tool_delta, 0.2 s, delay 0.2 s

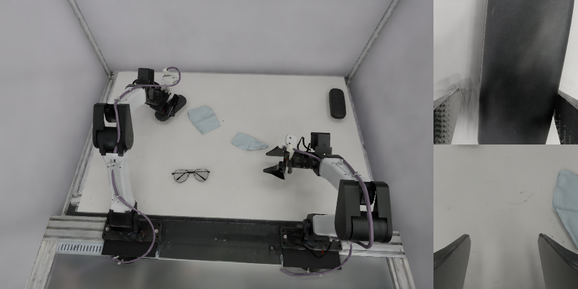R 168 859 417, -93 28 25, 25 -3 97, 63. L -239 936 717, 35 81 47, 81 -1 -59, 84. Camera 960, -1 87 49, 100 2 0

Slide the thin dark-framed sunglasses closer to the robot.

R509497503485480511499 L530538438489515512501
